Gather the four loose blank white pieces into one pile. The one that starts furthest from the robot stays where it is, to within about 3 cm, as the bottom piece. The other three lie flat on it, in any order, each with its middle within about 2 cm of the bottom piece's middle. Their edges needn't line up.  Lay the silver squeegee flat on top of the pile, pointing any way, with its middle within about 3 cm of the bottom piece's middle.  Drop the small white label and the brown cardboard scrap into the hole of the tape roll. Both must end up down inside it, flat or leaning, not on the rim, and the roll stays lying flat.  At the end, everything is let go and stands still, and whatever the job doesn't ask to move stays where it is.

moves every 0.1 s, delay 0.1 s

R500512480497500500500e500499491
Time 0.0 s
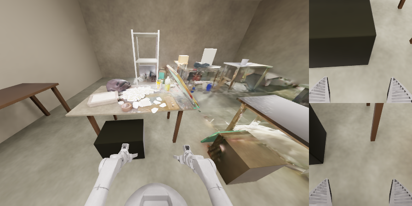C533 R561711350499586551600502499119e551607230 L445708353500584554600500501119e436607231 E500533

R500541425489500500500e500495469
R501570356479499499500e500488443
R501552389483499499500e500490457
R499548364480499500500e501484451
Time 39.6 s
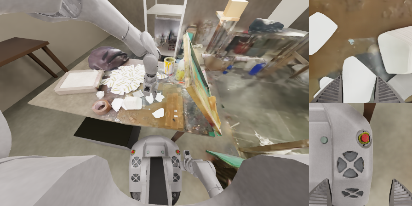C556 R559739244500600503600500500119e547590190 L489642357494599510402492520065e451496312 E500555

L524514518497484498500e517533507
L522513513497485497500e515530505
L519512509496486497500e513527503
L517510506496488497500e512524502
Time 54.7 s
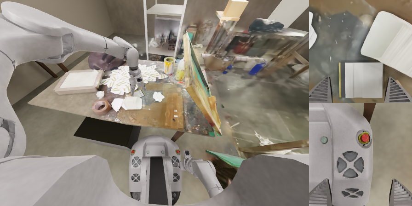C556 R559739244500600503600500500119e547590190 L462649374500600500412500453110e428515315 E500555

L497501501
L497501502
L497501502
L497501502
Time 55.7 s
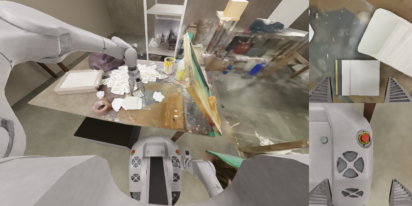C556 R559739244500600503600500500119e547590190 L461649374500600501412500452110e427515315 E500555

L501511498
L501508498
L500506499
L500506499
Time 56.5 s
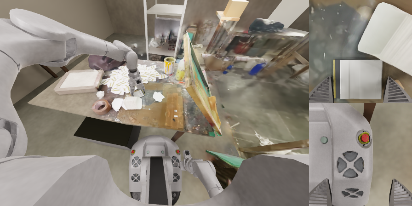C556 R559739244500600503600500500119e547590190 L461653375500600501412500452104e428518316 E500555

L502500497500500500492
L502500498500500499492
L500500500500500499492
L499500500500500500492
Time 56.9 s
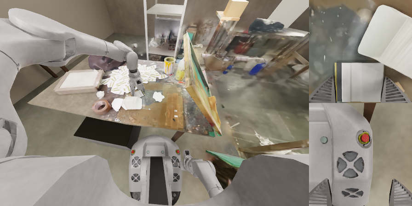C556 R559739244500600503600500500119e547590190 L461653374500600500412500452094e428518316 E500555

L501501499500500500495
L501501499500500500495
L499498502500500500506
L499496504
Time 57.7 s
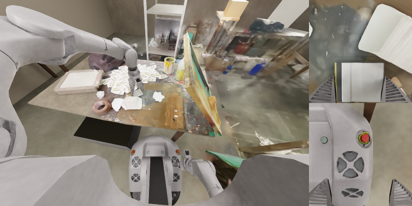C556 R559739244500600503600500500119e547590190 L461650376500600500412500452094e428516316 E500555

L503483502e504487500
L503484503e505487500
L503482505
L503483503
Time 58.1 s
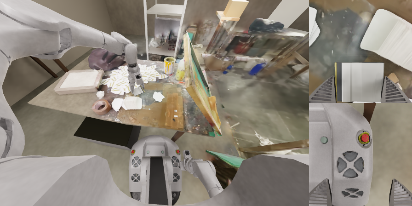C556 R559739244500600503600500500119e547590190 L461644376500600500412500452094e429512315 E500555

L502490501
L502495501
L501498500
L502499500
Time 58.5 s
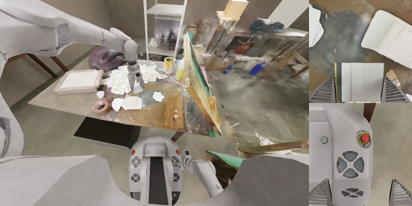C556 R559739244500600503600500500119e547590190 L461641377500600500412500452094e430511315 E500555

L502499500
L502499500
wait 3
L512502499500501500500e507502502
L542508497500505501500e526508506
L577516491500509501500e547517508
L600521479500511501500e559522505
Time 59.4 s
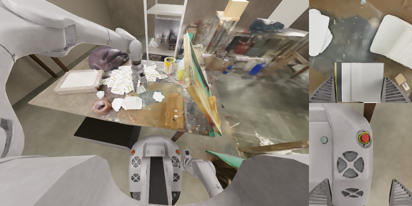C556 R559739244500600503600500500119e547590190 L473642377500600501410500456094e435512316 E500555

L597521470500511500500e556521501
L569516474500508500500e540515498
L529508488500503500500e519508498
L505503498
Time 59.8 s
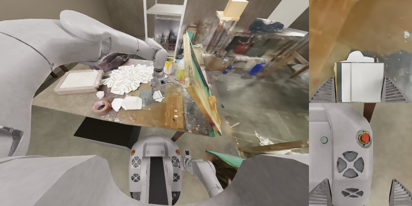C556 R559739244500600503600500500119e547590190 L505647367501600500405501467094e453518317 E500555

L498502502
L499502501
L499502501
L499502501
hold
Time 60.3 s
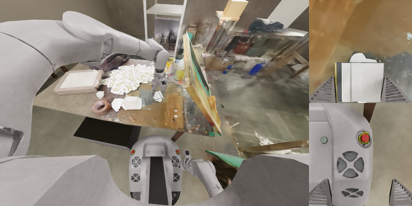C556 R559739244500600503600500500119e547590190 L505648367500600500406501467094e454519317 E500555

hold
L499504500
L499507500
L499508500
L500505501e509500499
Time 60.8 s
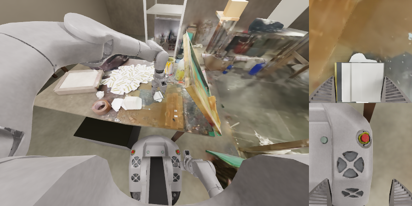C556 R559739244500600503600500500119e547590190 L505649367501600500406501467094e454519317 E500555

L499502501500501501517e508498499
L500500500500500500517 B500500500
L500500500500500500512
hold
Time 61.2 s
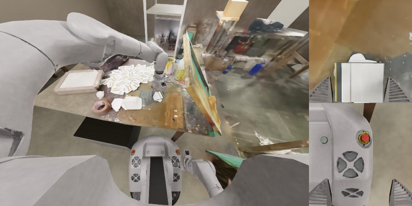C556 R559739244500600503600500500119e547590190 L505651367500600500406500466109e456519316 E500555

L498501500
hold
L498500500
L499499500
L499493501500500500495
L500487501500501500495
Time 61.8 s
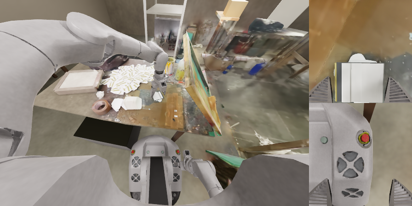C556 R559739244500600503600500500119e547590190 L505650367500600500406500466109e456519316 E500555

L501489502500500500492
L502489502500501500492e507489498
L502486502500501500492e508487498
L504487504501501500492
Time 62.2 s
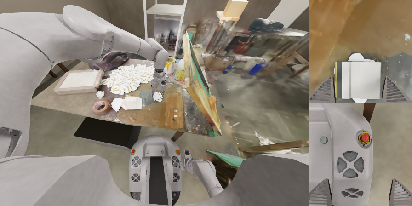C556 R559739244500600503600500500119e547590190 L504647367500600499406500466097e456516316 E500555

L503494502501501500492
L500499499500501500492
L500499500500500500492
L500499501500500500492
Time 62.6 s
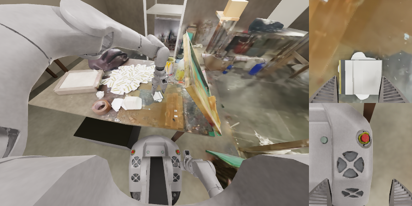C556 R559739244500600503600500500119e547590190 L505645368500600500406500467084e457514316 E500555

L500499501500500500492
L500500500500500500492
L500500499500501500492
L500500500500501500492
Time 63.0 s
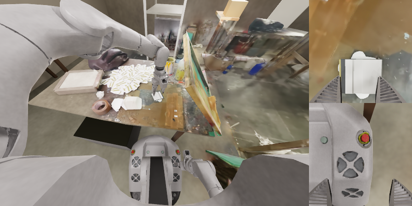C556 R559739244500600503600500500119e547590190 L505644368500600500406500467070e457514316 E500555

L500500501500500500492
L500500501500500500492
hold
hold
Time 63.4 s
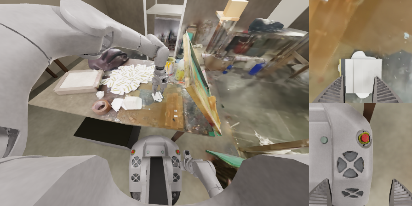C556 R559739244500600503600500500119e547590190 L505644368500600500406500467058e457514316 E500555

hold
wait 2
L492500505501501500500e495499501
L470501517503504500500e480498503
L439502528505508499500e460496504
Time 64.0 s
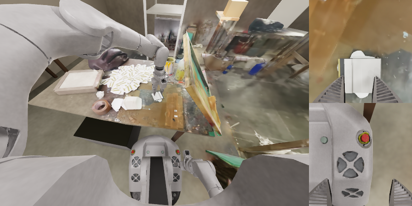C556 R559739244500600503600500500119e547590190 L503644369500600501405500469057e454514316 E500555

L412503527504510499500e443495503
L395503515502511500500e434495498
L389505497499510501500e432496492
L395506479496508501500e437497487
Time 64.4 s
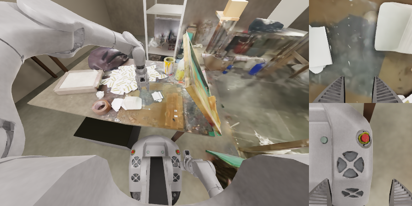C556 R559739244500600503600500500119e547590190 L469646377500600506401501485057e435513316 E500555

L414506472494506500500e449499486
L445504477495503499500e468500489
L477501489e486499495
L494500497
